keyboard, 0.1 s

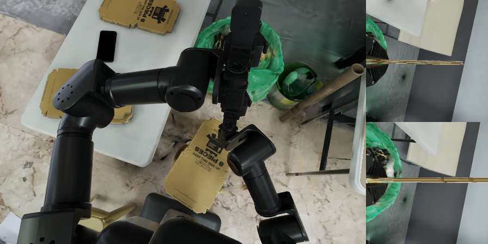R 207 700 364, 29 25 92, 95 -17 -26, 6. L 169 450 395, 31 31 90, 95 -18 -26, 6. Camera 880, 0 96 28, 100 0 0

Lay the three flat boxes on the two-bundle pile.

R> z26 L> x6
